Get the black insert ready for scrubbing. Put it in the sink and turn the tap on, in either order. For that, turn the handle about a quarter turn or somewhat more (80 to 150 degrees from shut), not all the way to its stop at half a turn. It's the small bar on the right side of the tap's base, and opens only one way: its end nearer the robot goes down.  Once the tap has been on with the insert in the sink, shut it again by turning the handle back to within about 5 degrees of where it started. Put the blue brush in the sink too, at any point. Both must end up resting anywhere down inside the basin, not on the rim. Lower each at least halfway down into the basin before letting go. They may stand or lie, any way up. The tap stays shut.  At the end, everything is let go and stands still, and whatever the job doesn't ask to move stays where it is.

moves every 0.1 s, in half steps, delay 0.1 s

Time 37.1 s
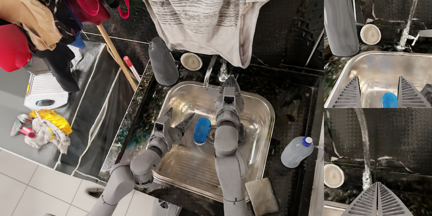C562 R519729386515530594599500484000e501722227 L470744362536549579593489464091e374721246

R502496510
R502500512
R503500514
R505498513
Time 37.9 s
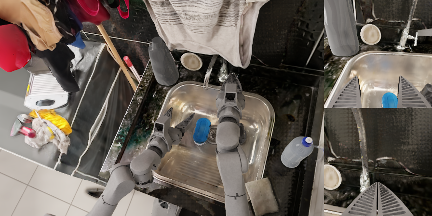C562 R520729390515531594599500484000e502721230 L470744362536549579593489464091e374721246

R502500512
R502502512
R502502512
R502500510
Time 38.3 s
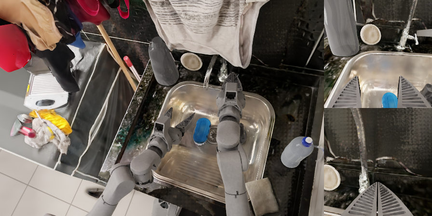C562 R520730391515531594599500484000e502721231 L470744362536549579593489464091e374721246

R501500508
R498504507
R500500500
R500500500
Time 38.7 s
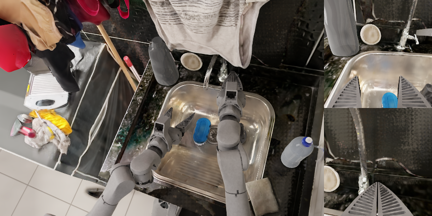C562 R521730392515530594599500484000e502720232 L470744362536549579593489464091e374721246

hold
hold
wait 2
R498482488
R497466475
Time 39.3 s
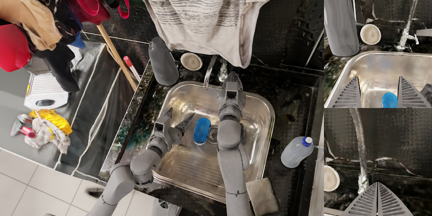C562 R521729391515530594599500484000e502721231 L470744362536549579593489464091e374721246

R496468459504502499540
R498482454504504499540
R497494456504504499533
R496494465504504499510
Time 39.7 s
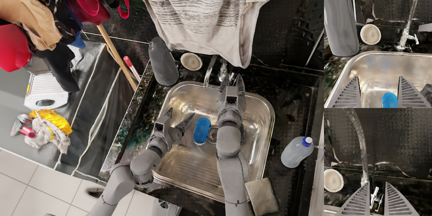C562 R520724384516528595599501483036e501722226 L470744362536549579593489464091e374721246

R496496478
R498494482502502499529
R498492482502502499529
R498494484501502497517
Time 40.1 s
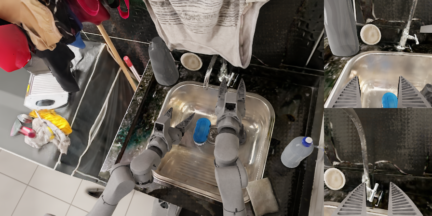C562 R519723380517527595598501482059e500723221 L470744362536549579593489464091e374721246

R499498485
R500498487
R500498487502502499500
R500498489
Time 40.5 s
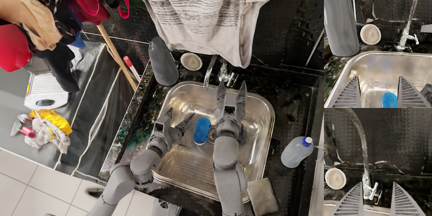C562 R519722377518526595598501481068e499724219 L470744362536549579593489464091e374721246

R498496490
R500494494
R501498496
hold
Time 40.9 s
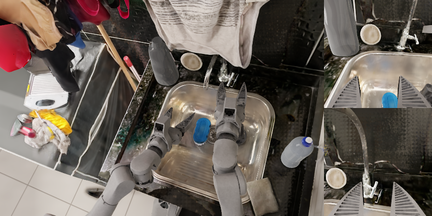C562 R519722375518525595598501481068e499724217 L470744362536549579593489464091e374721246

hold
R501496502
R501496502
hold
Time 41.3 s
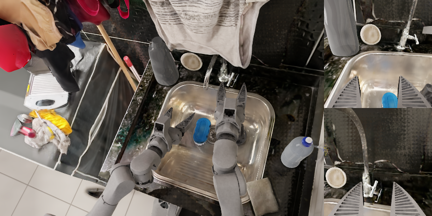C562 R519722375518526595598501481068e499724217 L470744362536549579593489464091e374721246

hold
hold
hold
hold
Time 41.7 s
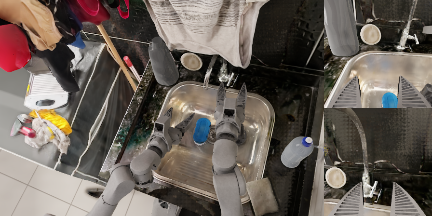C562 R519722375518525595598501481068e499724217 L470744362536549579593489464091e374721246

hold
hold
hold
hold
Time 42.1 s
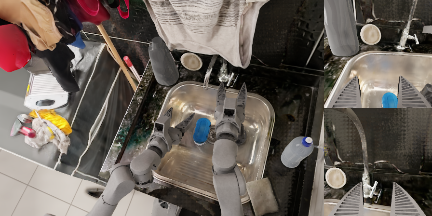C562 R519722375518525595598501481068e499724217 L470744362536549579593489464091e374721246

hold
hold
hold
hold
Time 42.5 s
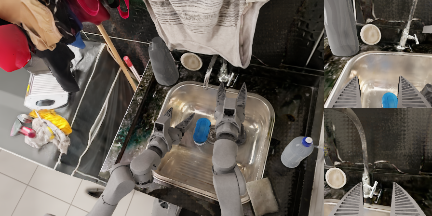C562 R519722375518525595598501481068e499724217 L470744362536549579593489464091e374721246

done
